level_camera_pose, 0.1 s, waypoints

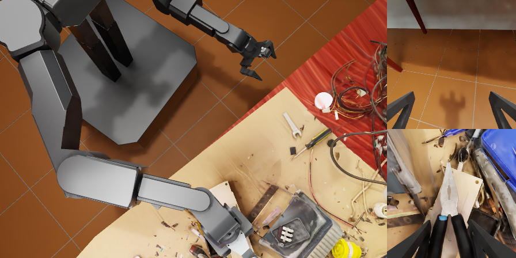R 108 827 -116, 32 89 -32, -75 4 -66, 50. L 280 1109 467, 74 53 -40, -55 13 -83, 99. Base. Camera 886, 0 98 20, 100 0 0
R527707221532589468425504434050 L570777367574553460445513417099 B500500500

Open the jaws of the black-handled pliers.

R527708221533589468425504434045 L570777367574553459445513417099 B500500499
